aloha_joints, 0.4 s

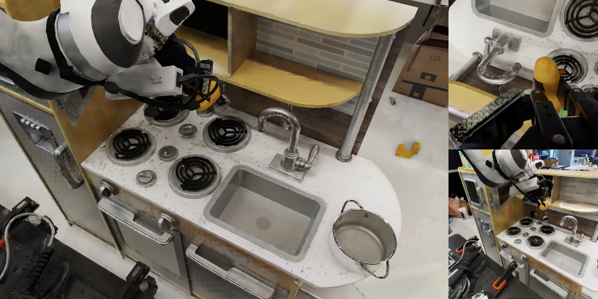R joints 23 27 -26 -121 -29 170 13, 668 -32 349, 39 -27 -88, -21 90 -37, 20. Camera 220 -361 832, 56 34 -76, 52 -85 0
[0.403, 0.478, -0.455, -2.120, -0.505, 2.961, 0.222, 0.23]

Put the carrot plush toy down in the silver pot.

[0.344, 0.433, -0.394, -2.148, -0.460, 2.914, 0.148, 0.00]
